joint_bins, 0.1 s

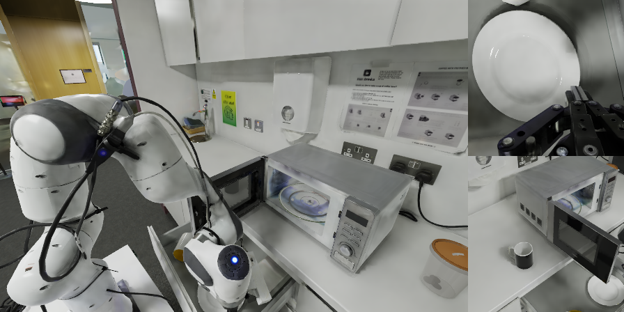R joints -32 11 -13 -151 41 152 124, 282 -263 -112, 13 24 -96, -44 -86 -27, 0. Camera 44 -541 593, 66 63 -42, 68 -73 -3

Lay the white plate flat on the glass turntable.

128 128 128 128 126 127 129 0
